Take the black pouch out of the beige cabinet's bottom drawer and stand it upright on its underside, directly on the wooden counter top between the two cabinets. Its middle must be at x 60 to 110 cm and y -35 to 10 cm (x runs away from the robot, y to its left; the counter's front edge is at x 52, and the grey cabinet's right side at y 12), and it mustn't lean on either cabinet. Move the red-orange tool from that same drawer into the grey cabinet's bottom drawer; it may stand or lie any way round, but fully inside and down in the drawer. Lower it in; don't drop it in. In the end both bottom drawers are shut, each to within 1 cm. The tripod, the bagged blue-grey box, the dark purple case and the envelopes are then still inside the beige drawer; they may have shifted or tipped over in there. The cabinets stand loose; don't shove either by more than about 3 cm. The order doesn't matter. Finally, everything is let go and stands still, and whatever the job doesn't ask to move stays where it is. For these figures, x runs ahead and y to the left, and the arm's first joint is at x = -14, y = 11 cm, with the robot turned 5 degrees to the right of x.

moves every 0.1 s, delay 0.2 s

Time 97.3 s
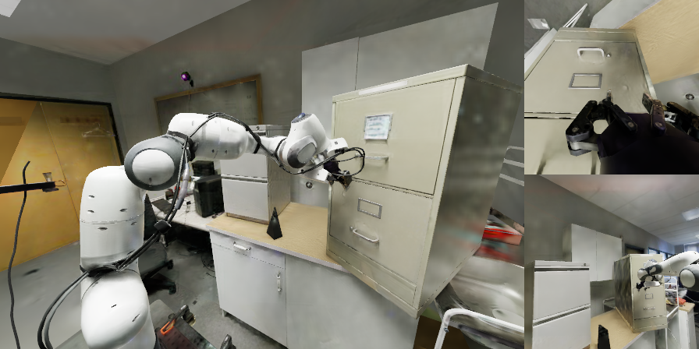C514 R577561418553579530451500587065e436516347

R481497492
R485498493
R487498494
R488497495
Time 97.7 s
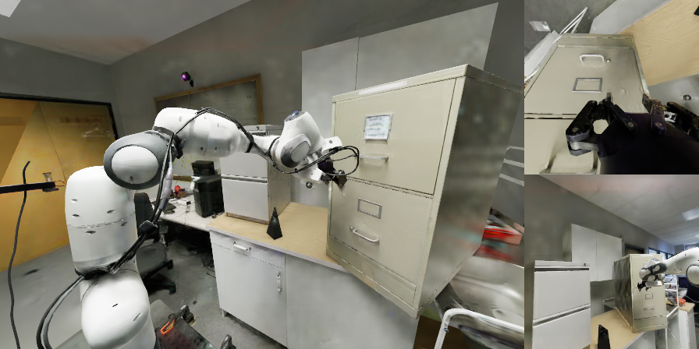C514 R572560415553579530451500587065e431513343

R488497495
R490497496
R492498498
R495498499
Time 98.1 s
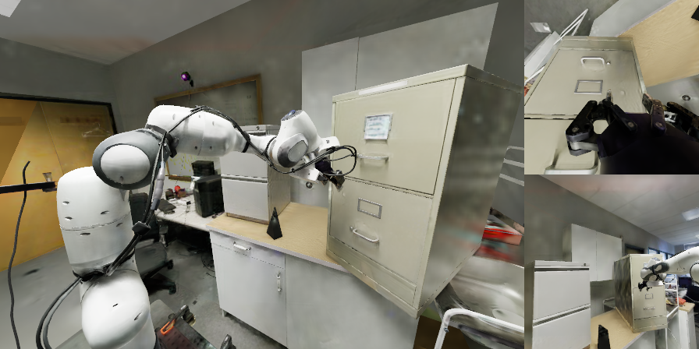C514 R569559413553580530451500587065e429512341

R497499500
R498499500
R498499500
R498499500
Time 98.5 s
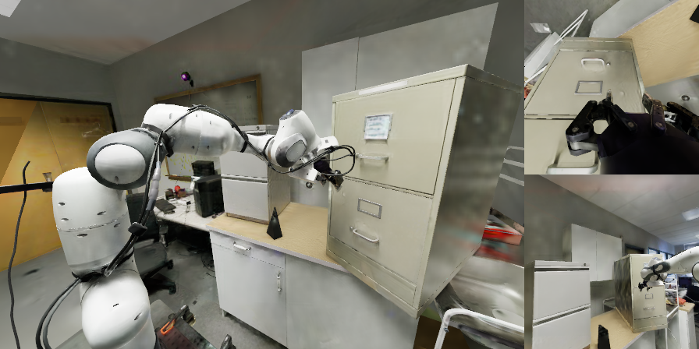C514 R568559413553580530451500587065e427511340

R498499500
hold
hold
hold
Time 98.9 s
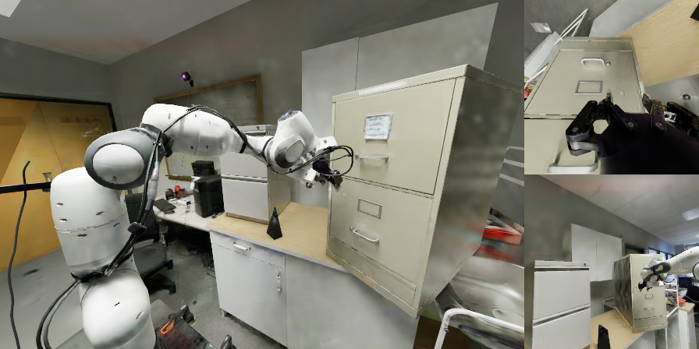C514 R567559413554579530452500588065e427511339

hold
hold
hold
hold
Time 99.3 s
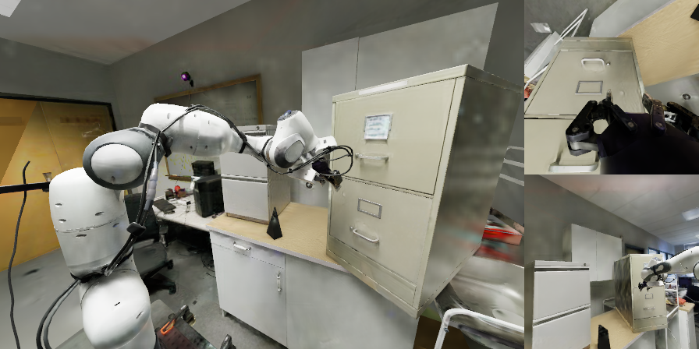C514 R567559412554579530452500588065e427511339

hold
hold
hold
hold
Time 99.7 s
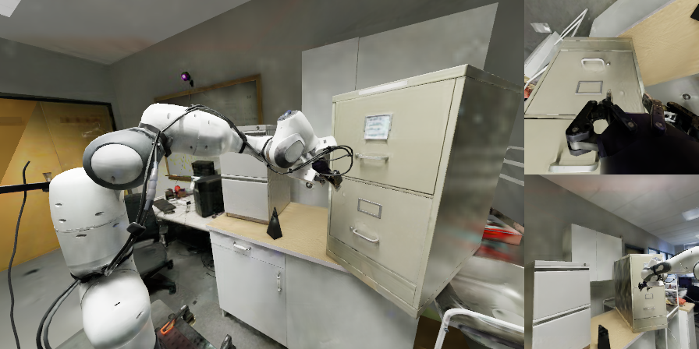C514 R567559412554579530452500588065e427511339

hold
hold
hold
hold
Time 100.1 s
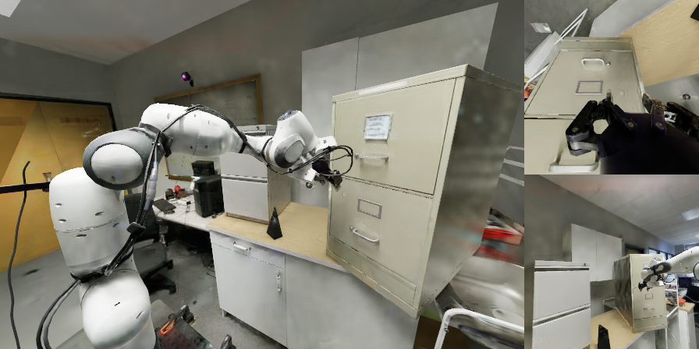C514 R567559412554579530452500588065e427511339

done
